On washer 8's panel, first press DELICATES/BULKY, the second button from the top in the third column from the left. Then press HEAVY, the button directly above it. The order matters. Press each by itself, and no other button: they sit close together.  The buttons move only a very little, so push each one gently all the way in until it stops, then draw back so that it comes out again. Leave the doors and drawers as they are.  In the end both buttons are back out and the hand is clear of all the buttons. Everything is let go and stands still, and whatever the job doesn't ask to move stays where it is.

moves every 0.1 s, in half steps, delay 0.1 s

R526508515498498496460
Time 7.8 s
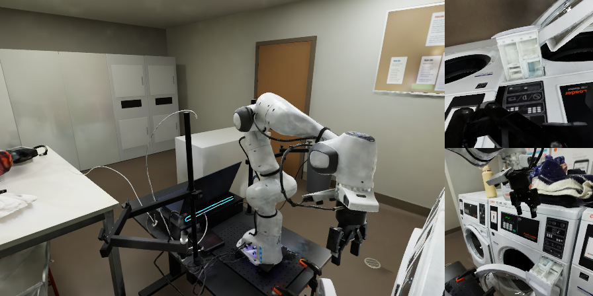C518 R585632386494599484584513553087e541551506

R549516531495494492460
R590530553490490485460
R620538572486488479460
R634542587483488476460
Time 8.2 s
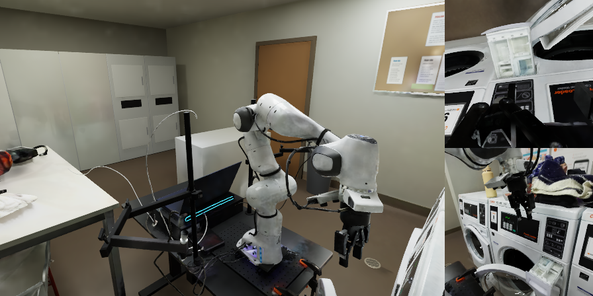C518 R593635389498598482582512556063e540552507

R636544592483488474460
R634548591483488474460
R632552587483488474460
R631558581483488474470
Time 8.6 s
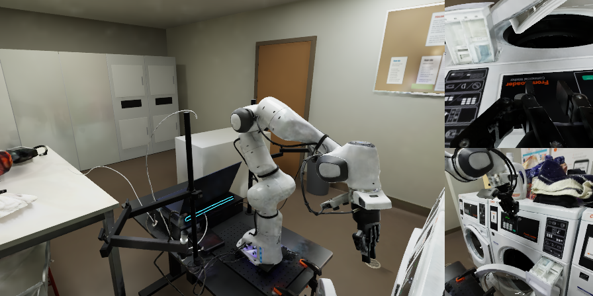C518 R614643401510596475578508562026e537553510

R631562577485488473478
R621566564485488475488
R614570548488488477500
R593572528490492481500
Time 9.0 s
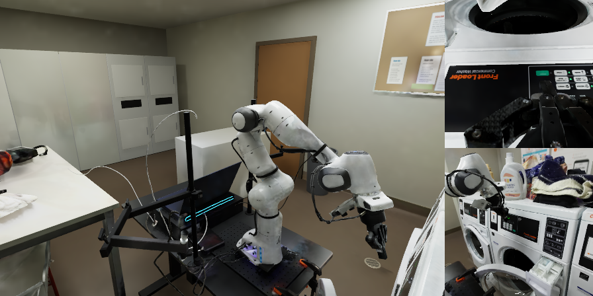C518 R634652412524592468574504567000e538553508

R578570514494494485500
R556558500497496488500
R539546492497496490500
R525526491499498494500
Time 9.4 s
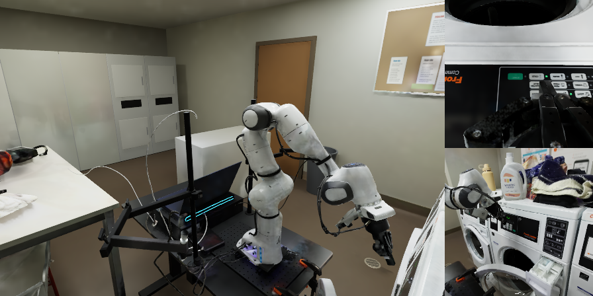C518 R644662415532588465571502570000e546550501

R515512494
R510500495
R510494495
R510492495
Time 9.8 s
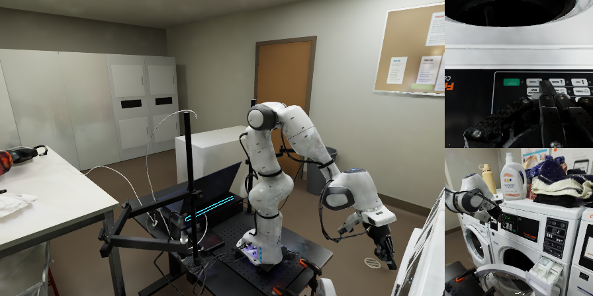C518 R645665415533588466571501571000e550549497

R510492495
R508494495
R506496497
R504498498
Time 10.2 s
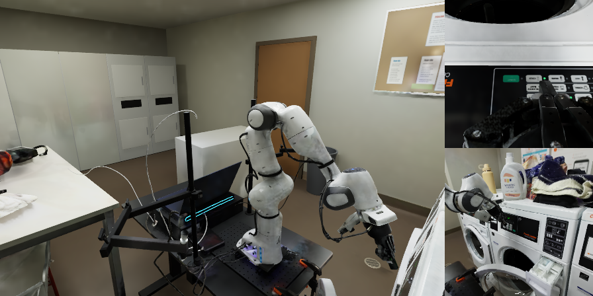C518 R646664414534587465571501571000e550549497

hold
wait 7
R500506498
R500512496
R500514496
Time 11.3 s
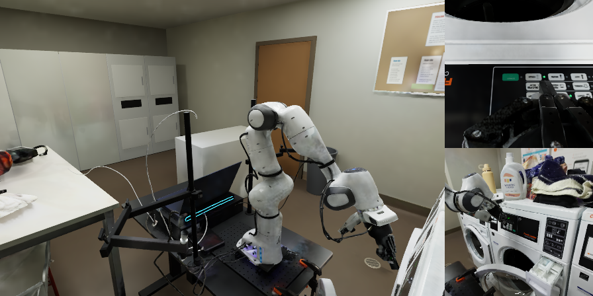C518 R647664414534587465571500571000e550549497

R499518494
R499518494
R499516492
R499516490
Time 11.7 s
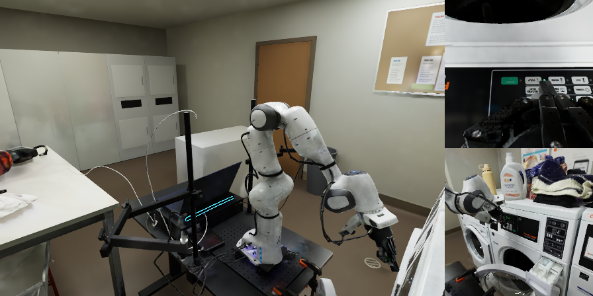C518 R647666414534587466571500571000e552548495

R499516488
R497514488
R497516486
R498516484
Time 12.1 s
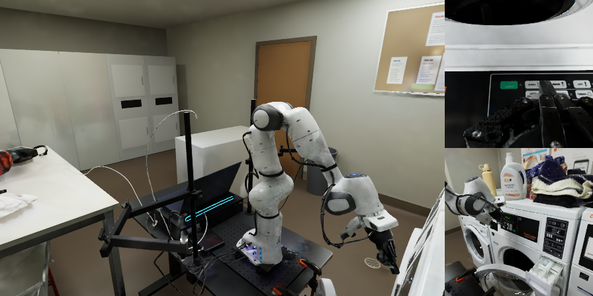C518 R648669413535587466571500571000e554548493

R499514486
R500514484
R502514484
R503512486
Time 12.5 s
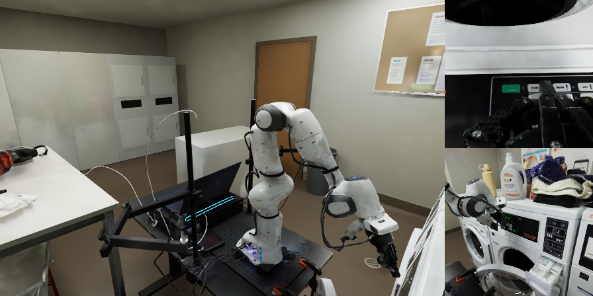C518 R648671412535587466571499570000e557548491

R505512485
R506510483
R505508485
R503506488
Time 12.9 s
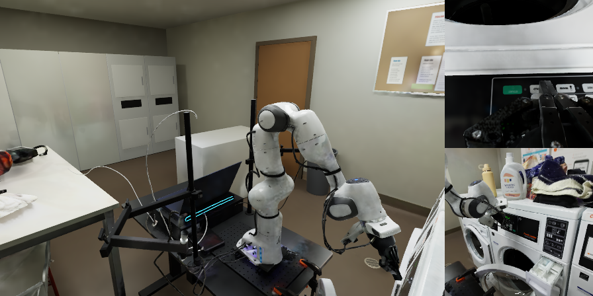C518 R649672410535587466572499570000e559548489

R501504492
R499502494
R498500496
R499500494
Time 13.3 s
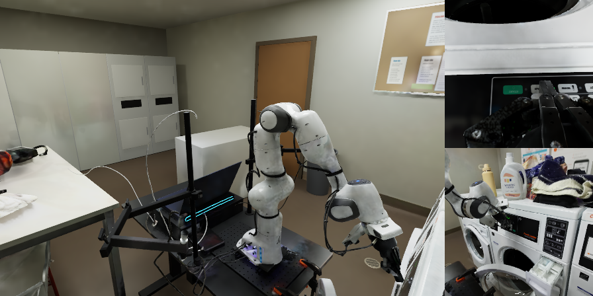C518 R649673410534588466571499570000e561548487

R501500494
R503500494
R505502493
R507502493
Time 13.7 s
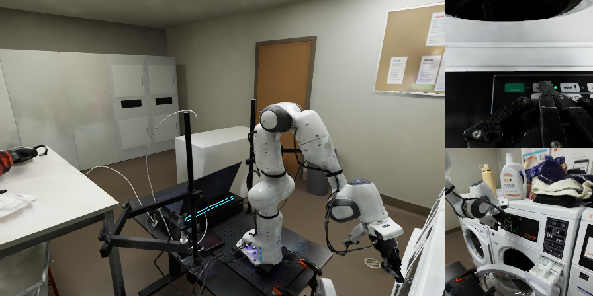C518 R650673409534587465571500571000e561548487

R507502491
R509504491
R509502491
R511502489
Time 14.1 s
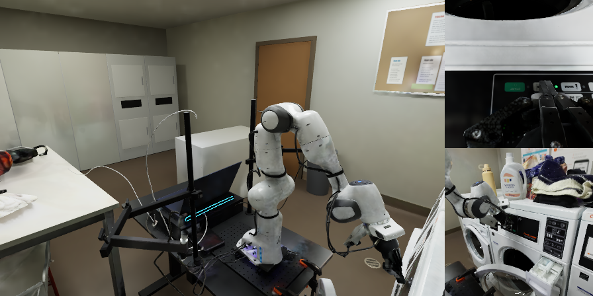C518 R650673408534588466570501571000e562548487

R500500500
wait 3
R496498504
R491498509
R489496511
R485494514
R482490518
R480488520
R482482518
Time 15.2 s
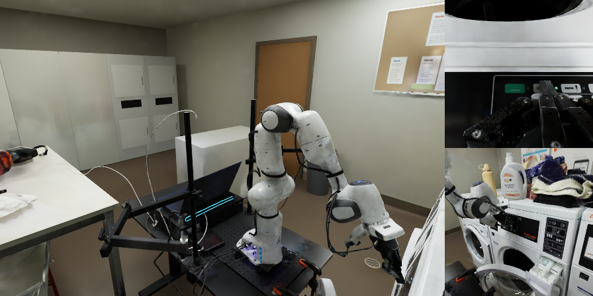C518 R650673409534588465570501571000e562548487

R484478518
R484478516
R487480513
R489482511
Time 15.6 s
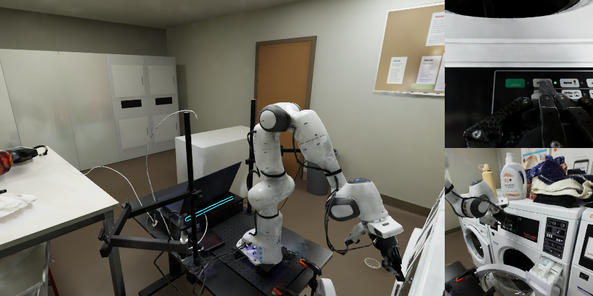C518 R649671409535587464570501571000e560548488

R491484511
R495490507
R500494502
R502496500
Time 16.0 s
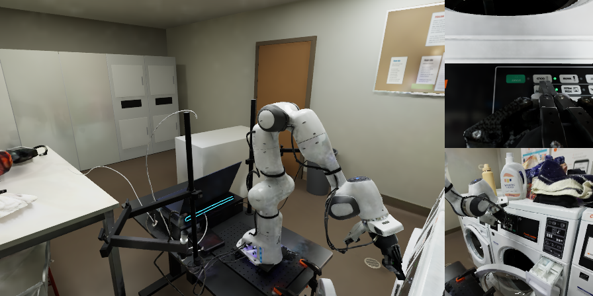C518 R649670408535587464571501571000e559548489

hold
hold
R498502504
R496502504
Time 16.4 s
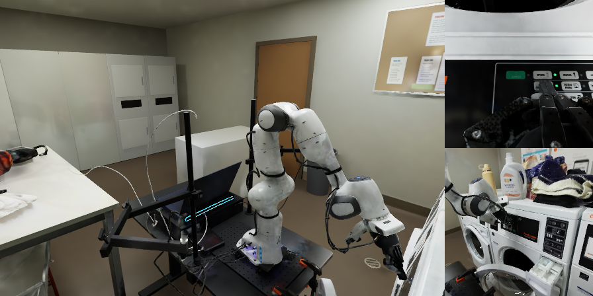C518 R650669408535586464571501571000e559548489

R500502502
R504500500
R506500497
R508502495
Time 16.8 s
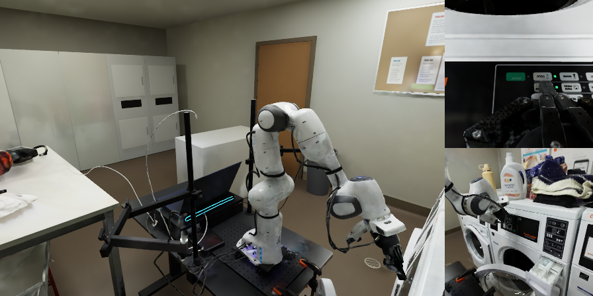C518 R650669408534587465571501571000e559548489

R508504495
R507504493
R509504493
R511502491
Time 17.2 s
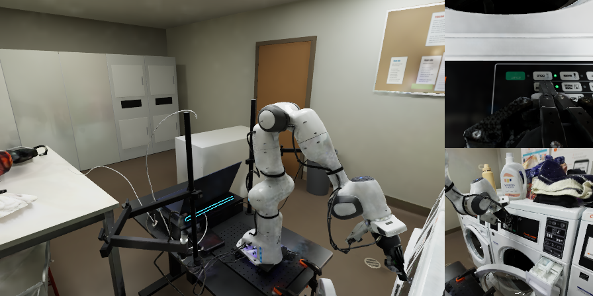C518 R650669408534587465571501571000e559548488

R513502489
R517502486
R518502484
R520502482
R500500500
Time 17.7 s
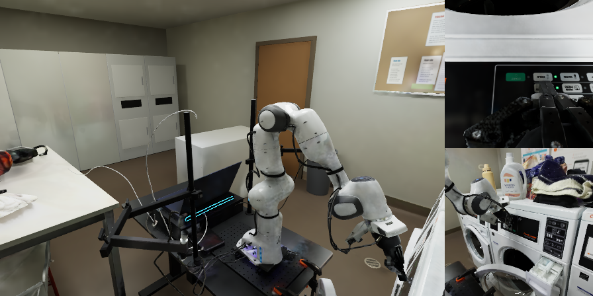C518 R650670408533588466571501571000e559548488

R500500500500500500500
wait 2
R491498509
R480494520
R467474532500500500540
R454454545500500500540
R449426550500500498540
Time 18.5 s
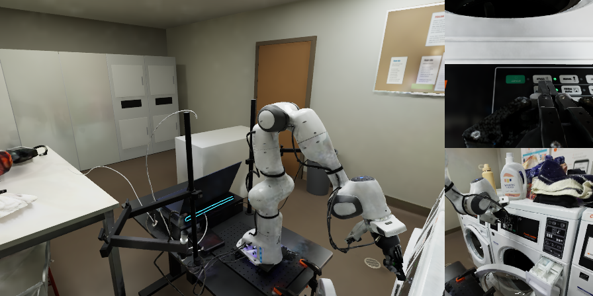C518 R649669409533588466571501570007e557548490

R445404552498498498540
R449408548498498498540
R456420541498498498540
R465452532498498498540
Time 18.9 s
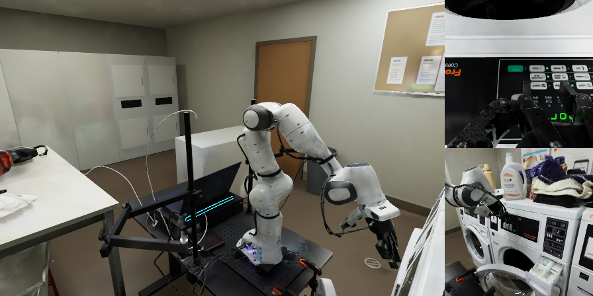C518 R645657413532588466571501570041e545550500

R474478523498498498540
R482498516500498498534
R485506512500498500525
R489506509500498500517
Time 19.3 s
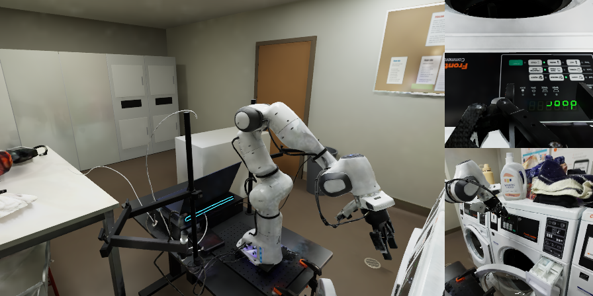C518 R642652416533588465571501570075e538552506

R489504509500498500508
R491502507
R493498507
R496498504
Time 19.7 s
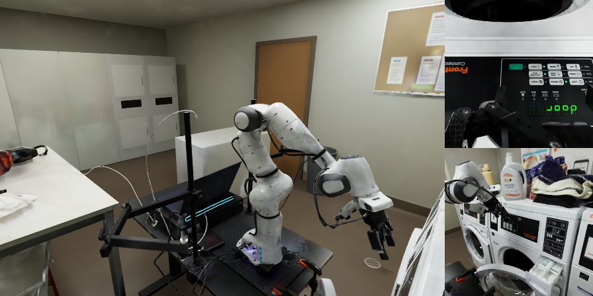C518 R641653416533588466571501570088e537552506

hold
hold
hold
hold
